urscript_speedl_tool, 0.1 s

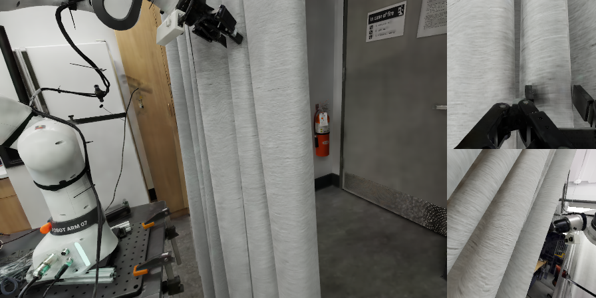R 38 -85 664, 68 59 44, -56 3 83, 48. Camera 469, -5 31 95, 99 15 0

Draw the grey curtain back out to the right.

speedl(in_tool([-0.024, 0.113, 0.039, -0.16, -0.01, -0.10]), a=5)
rq_move(146)
